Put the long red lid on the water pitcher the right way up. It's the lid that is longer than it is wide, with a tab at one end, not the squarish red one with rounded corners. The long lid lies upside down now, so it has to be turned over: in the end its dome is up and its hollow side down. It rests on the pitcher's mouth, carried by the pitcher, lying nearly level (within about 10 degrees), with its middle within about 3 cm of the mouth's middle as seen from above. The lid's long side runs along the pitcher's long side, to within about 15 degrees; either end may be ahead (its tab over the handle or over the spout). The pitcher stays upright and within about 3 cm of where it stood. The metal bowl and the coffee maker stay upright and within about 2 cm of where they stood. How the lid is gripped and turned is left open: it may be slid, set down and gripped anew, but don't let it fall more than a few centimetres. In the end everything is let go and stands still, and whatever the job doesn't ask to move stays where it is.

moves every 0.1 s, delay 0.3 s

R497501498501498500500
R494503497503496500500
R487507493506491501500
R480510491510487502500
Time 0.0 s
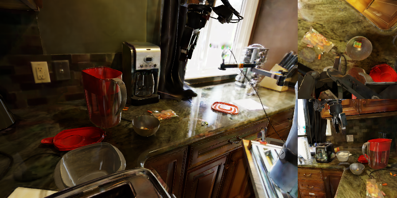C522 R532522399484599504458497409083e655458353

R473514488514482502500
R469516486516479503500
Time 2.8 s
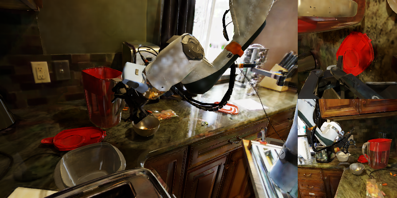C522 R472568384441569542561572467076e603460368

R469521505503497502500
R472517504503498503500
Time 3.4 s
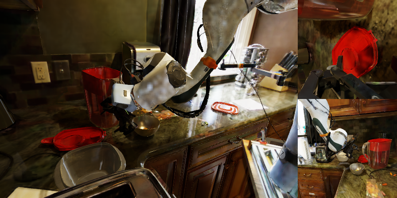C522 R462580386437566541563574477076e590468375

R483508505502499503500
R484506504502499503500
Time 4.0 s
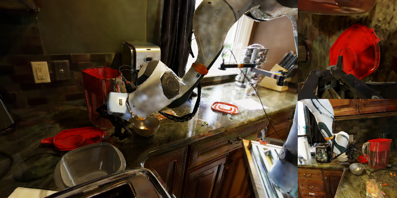C522 R458586387436565541563575480076e585472378

R490500503
R491499504
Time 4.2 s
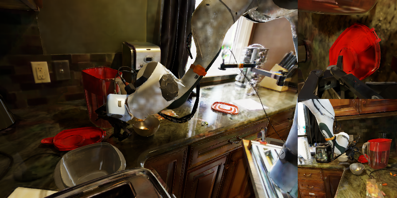C522 R457587387436564541563575480076e584472378

R492498504
R492498503
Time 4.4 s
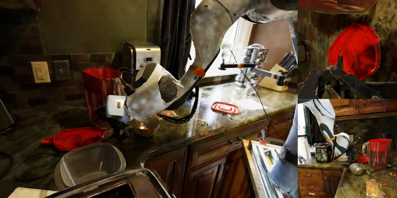C522 R457587387436565541563575480076e583473378

R493499502
R495500501
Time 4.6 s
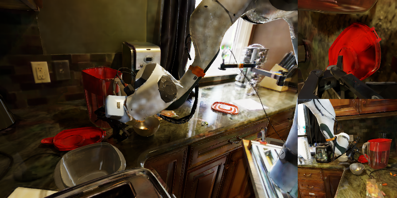C522 R457587387435564542562576480076e583473378

R497500501
hold
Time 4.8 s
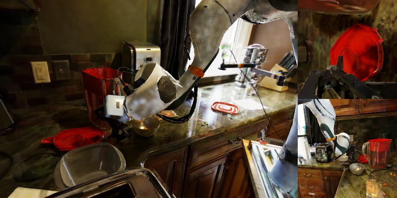C522 R455587388435563542562576481076e583473378

hold
hold
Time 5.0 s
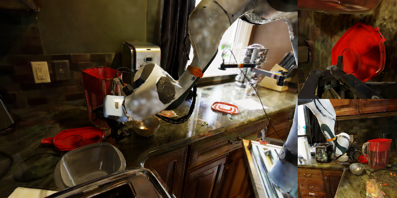C522 R455587388435563542561577481076e582474378

hold
hold
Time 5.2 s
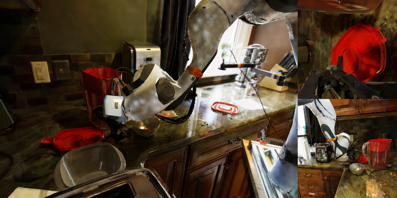C522 R455587388435563542561577480076e582474378

R496509501
R490519503501501500500
R489522503
R490523502
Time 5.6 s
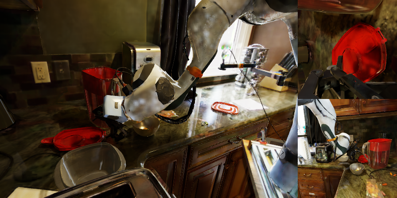C522 R454587388435563542561577481076e582474378

R492518501
R493512501
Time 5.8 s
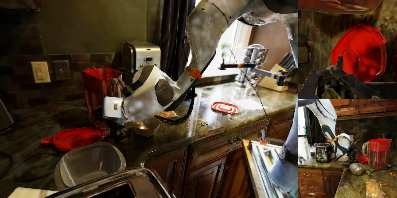C522 R453590389435562543561577481076e580476379

R494507501
R494505501
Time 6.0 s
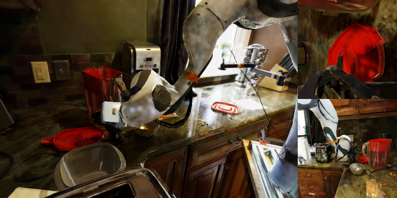C522 R452593389435562543561577481076e578478379

R493504502
R493504502
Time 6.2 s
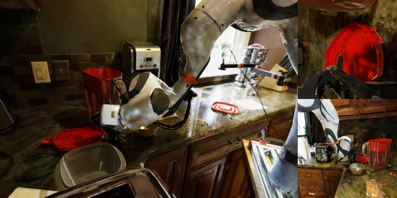C522 R452595389435563543561577481076e577479380

R492504502
R492505502
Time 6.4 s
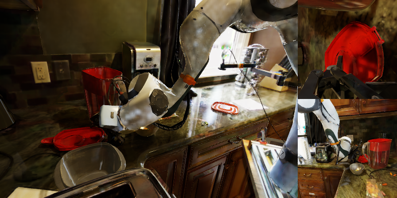C522 R451595389435562543561577481076e576480380

R491503502500500500494
R490502503500500500494
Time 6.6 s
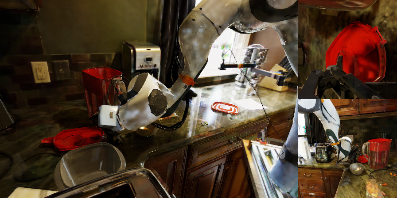C522 R450595389435562544561577481076e576480380

R492502502
R491497503501500501494
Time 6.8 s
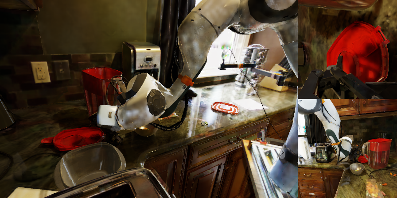C522 R449595390435562544560578480074e575481380

R489493503501499502494
R491493502501499501460
